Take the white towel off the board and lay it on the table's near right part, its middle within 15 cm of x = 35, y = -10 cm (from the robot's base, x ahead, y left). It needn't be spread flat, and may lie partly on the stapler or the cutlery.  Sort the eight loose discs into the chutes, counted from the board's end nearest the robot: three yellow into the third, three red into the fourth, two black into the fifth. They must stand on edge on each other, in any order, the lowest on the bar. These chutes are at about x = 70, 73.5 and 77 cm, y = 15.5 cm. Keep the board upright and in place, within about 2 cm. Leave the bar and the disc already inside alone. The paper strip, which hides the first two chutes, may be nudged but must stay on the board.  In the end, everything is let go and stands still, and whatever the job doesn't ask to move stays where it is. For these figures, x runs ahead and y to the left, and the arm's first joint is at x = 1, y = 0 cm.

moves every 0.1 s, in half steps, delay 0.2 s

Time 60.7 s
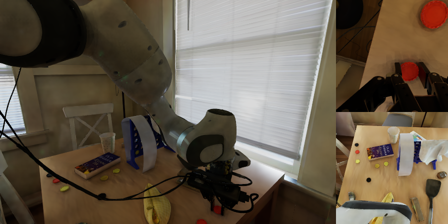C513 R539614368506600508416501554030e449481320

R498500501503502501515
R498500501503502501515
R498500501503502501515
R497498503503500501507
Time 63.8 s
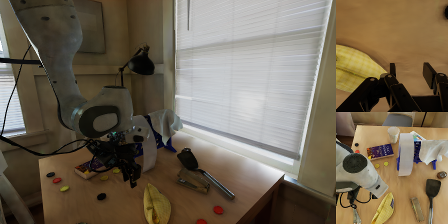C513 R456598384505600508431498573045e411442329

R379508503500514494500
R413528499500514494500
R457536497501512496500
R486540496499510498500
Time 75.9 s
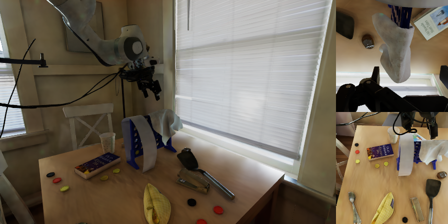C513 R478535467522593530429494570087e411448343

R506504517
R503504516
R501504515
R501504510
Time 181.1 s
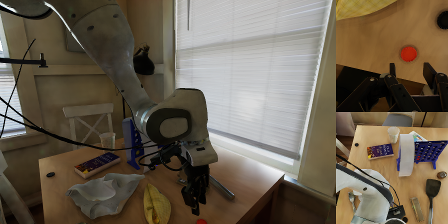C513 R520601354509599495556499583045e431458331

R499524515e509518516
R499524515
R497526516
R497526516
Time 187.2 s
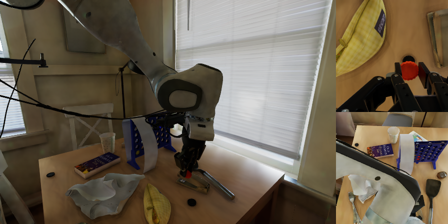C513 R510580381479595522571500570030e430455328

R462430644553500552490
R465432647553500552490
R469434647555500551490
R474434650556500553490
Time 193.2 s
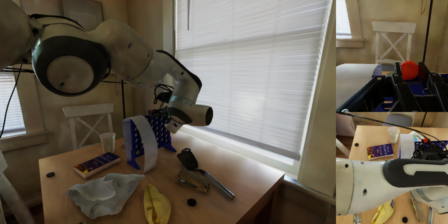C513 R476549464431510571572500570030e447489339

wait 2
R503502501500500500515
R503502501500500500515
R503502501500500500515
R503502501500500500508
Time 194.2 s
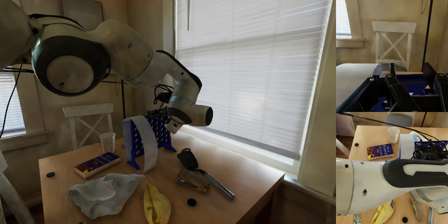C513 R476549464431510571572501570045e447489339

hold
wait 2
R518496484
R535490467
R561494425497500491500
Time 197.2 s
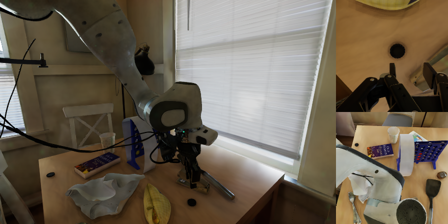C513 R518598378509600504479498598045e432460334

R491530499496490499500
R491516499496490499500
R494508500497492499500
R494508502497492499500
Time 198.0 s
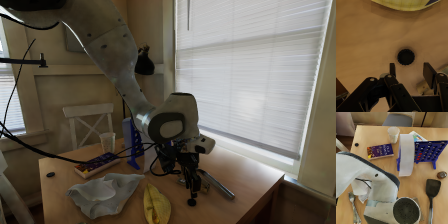C513 R518604377510599502475500597045e433463336

R494504502
hold
hold
hold
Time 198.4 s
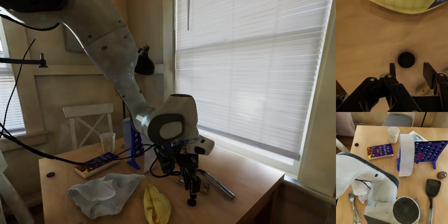C513 R517605377510599502474501596045e434463336

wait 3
R501510497
R501520497
R501536497
R502550499
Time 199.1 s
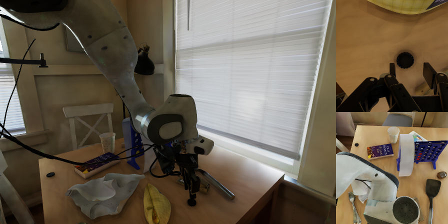C513 R517605377510599502473500596045e434464336

R504550499
R506544500
R511530503
R514518504
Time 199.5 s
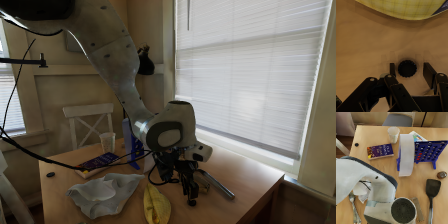C513 R516611377509600502473500596045e436466337

R516508505
R516504505
R516502503
R514504504
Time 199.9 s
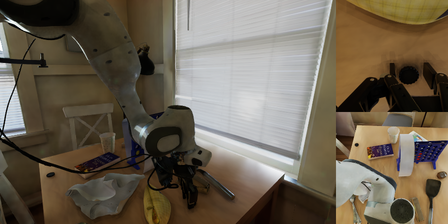C513 R516613377510600502473500596045e437468337

R511504503
R507504502
R503504501
hold
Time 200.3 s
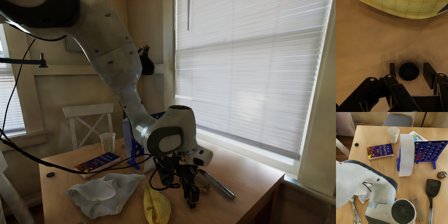C513 R517614377510599503473500596045e437468337

hold
hold
R497498499
R497498499
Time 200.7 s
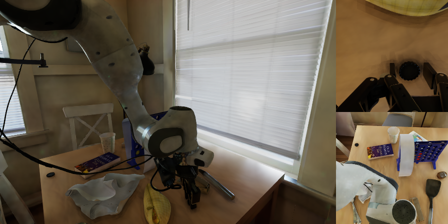C513 R518614377510599503473500596045e437469338

R497498499
R497498499
R497498499
R497498499
R497498499498502501460
R497498499500502500460
R497496499500502500460
R498496501500502500469
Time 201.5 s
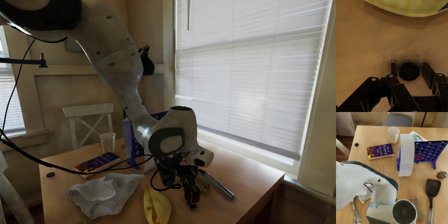C513 R517614377510600502474500596031e437469338

R497498499500502500470
R497498499500500500470
R497498499500500500470
R497498499
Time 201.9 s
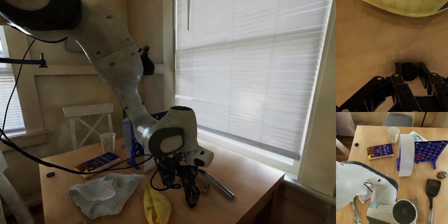C513 R517614377510599502474500597030e437469337

R497498499
R497498499
R497498499
R497472499
R497446499
R492398509503504503490
R485360518506510506490
R465354547516530518490
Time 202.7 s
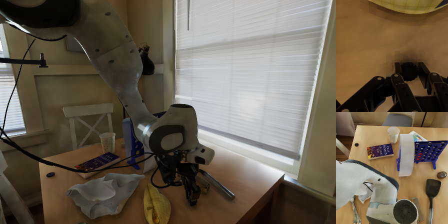C513 R519609378510599502475500597030e435466336

R449362574527546529490
R437384595532558538490
R438404605533562542490
R446418611530562547490
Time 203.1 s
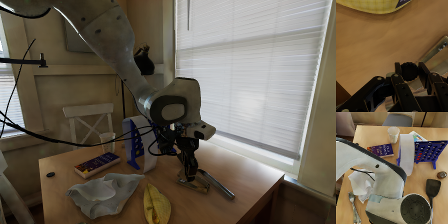C513 R514588387500599511493489599030e429457333

R456424614531560549490
R464428613530556553490
R472430613532552557490
R478434611530544559490
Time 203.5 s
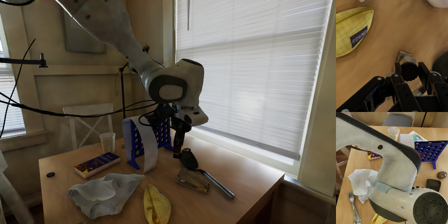C513 R504575403483595527527478594030e427453331

R486442610531538561490
R492452610532532563490
R498460613534528563490
R503466611536524564490
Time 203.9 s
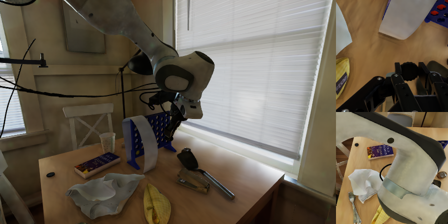C513 R497563417463582544551479583030e430456330

R507466609536520564490
R510468606536516564490
R514468605538514563490
R515468602538512563490
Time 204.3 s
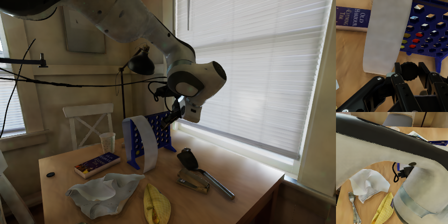C513 R493555430445560558564485576030e437466331

R517468600536512564490
R520472590532510559490
R523476581528508554490
R525486563524508540490
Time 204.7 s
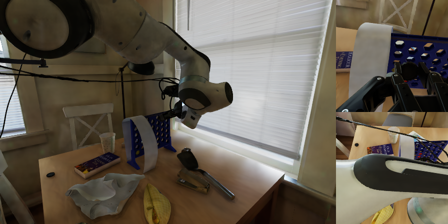C513 R490549443433532567569494572030e445480332

R527492550519506532490
R528500535513506519490
R527502525508506512490
R526506521504508507490
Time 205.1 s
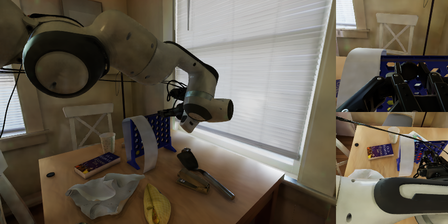C513 R490546449429515569569500572030e449491334

R521506518504508505490
R518508517504508505490
R518510517504506505490
R515514514501506504490
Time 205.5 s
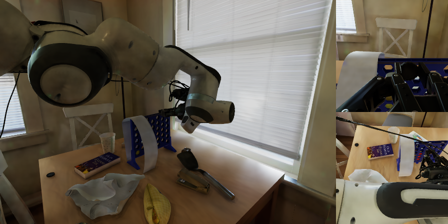C513 R491545450429513569570500571030e450494335

R512514511
R508510506
R507504502
R504500501
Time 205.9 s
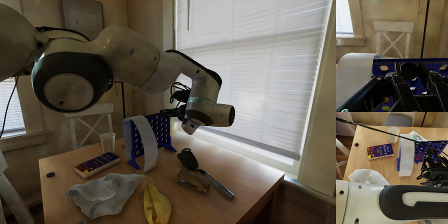C513 R492547452430510571571500570030e450497336

hold
hold
hold
hold
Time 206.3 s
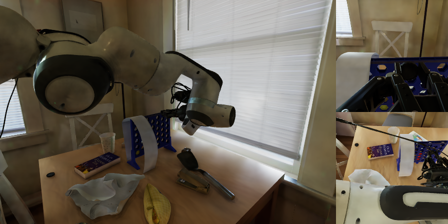C513 R493547452431510571572500570030e450498336

hold
R491500511
R484498527
R468496557
R454494583
R450492590
R453490587
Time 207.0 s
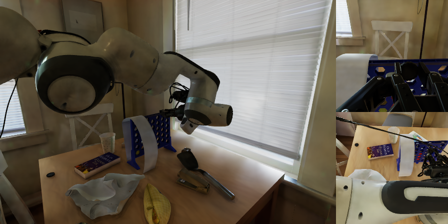C513 R490547457431511571572500570030e448498339

R468490563
R482490542
R498496520
R505502509
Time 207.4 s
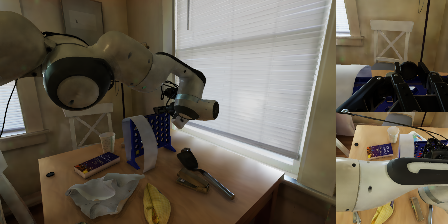C513 R482546469430512570571500571030e446497344

R508510504
R507516502
R507520502
R507522502
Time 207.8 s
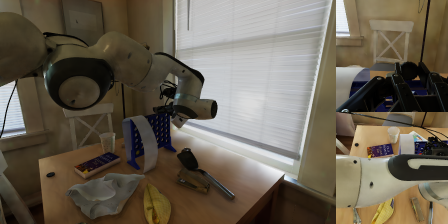C513 R482547470430513571571501570030e446498345

R507518502
R508512504
R508508504
R508504504
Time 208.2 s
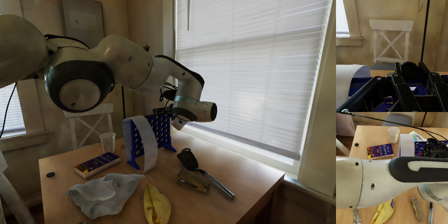C513 R482549470430512571571502570030e446499345

R508504504
R508504504
R505504503
R503504503
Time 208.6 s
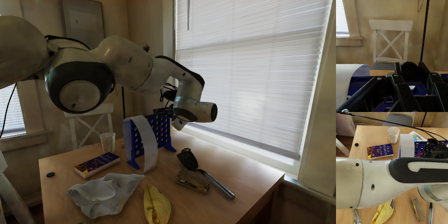C513 R482549470431512571572501570030e446500345

hold
hold
hold
hold
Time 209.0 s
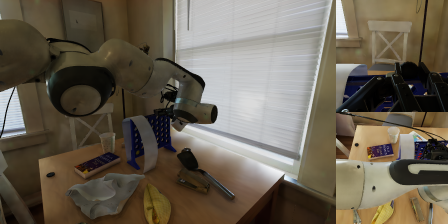C513 R483550471431511572572501569030e446501345

R499500496
R499500496
hold
hold
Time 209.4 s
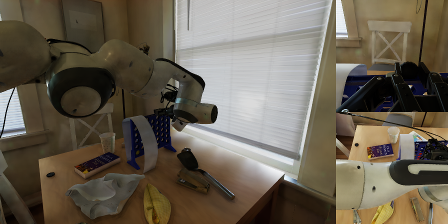C513 R483550471431511571572500569030e446501345

hold
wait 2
R497500499500500500515
R497500499500500500515
R497500499500500500515
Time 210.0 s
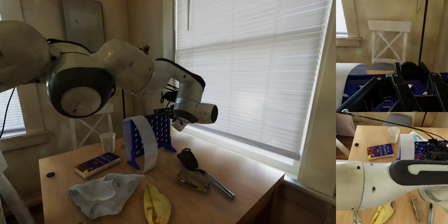C513 R483550470431511571572500569030e446501345

R497500499500500500508
hold
hold
hold
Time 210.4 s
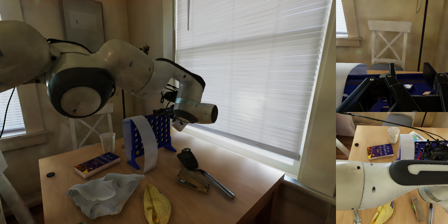C513 R483550470431511571572500570045e446501345

hold
hold
hold
hold
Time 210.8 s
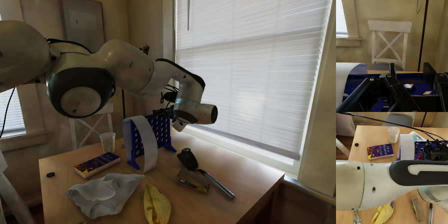C513 R483550470431511571572500569045e446501345

R510494480
R522490459
R532488413497500497500
R535488372494498496500
R501506344485496486500
R463522331478494478500
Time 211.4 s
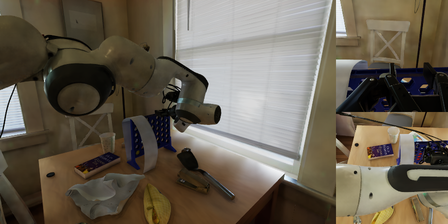C513 R488549463433512573573499568045e447496340

R423536332470494472500
R400546339466496467500
R383554345461496465500
R366564346458496463500
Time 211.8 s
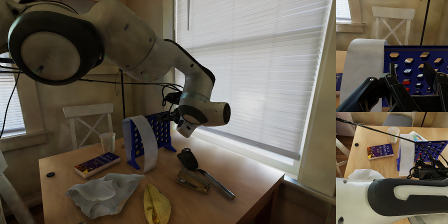C513 R486552441434526571573496569045e445479329

R349570358458498461500
R346566372459498459500
R341556397458498457500
R337548417458498455500
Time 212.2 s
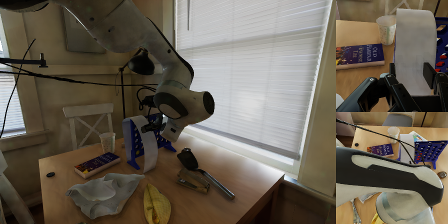C513 R468564422440549563571497570045e432457324

R335540448459496454500
R330532472462496456500
R332526497467498458500
R336524513468502460500
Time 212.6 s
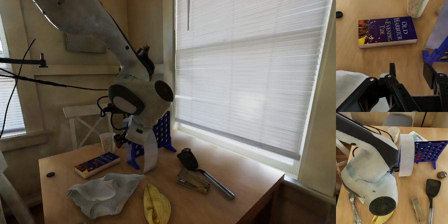C513 R444574411451573548568497573045e413442325

R340522526469502464500
R343520534470504466500
R343520542472504467500
R344522546472502467500
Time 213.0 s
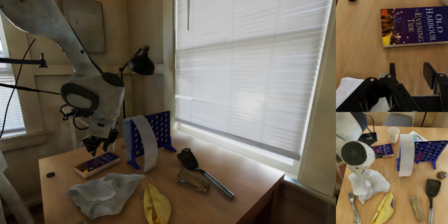C513 R419582411467589532565497576045e396436329

R341524549473502469500
R338526552473502469500
R343530553474504473500
R379528549480506479500e481520557
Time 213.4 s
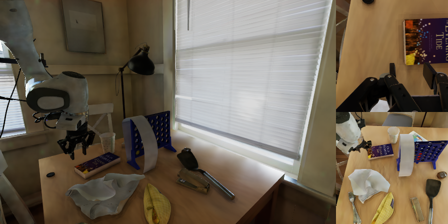C513 R397586413484597517562497578045e387435333

R369536550478506478500e477528575
R359544558475506477500
R351550560470506474500
R381564559473508477500
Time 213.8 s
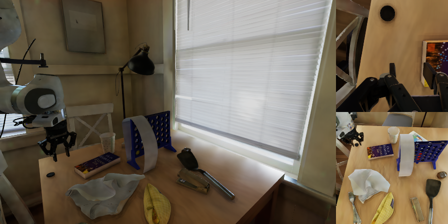C513 R377590415496600506561497579045e382437339

R414578558478508480500
R458578550485508486500
R489574544489508491500e470558586
R504552539492506494500e474544561
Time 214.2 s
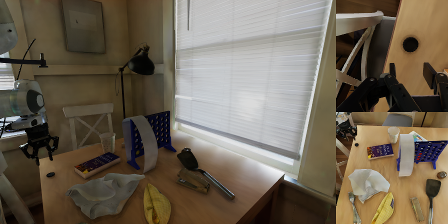C513 R360598417505600497561500580045e377442350

R504532539496506495500
R494514538
R491506537
R491504535
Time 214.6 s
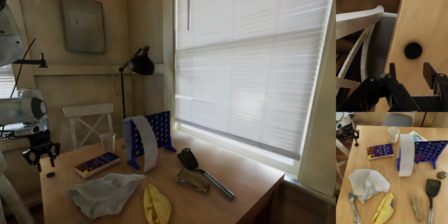C513 R361604418508599493562501579045e375446356

R492506532
R492506528
R496506520
R499504511
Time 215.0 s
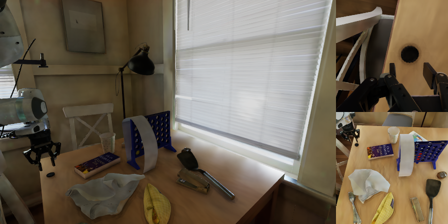C513 R360604421507600494563500578045e374447357

hold
hold
R503496495
R501496496
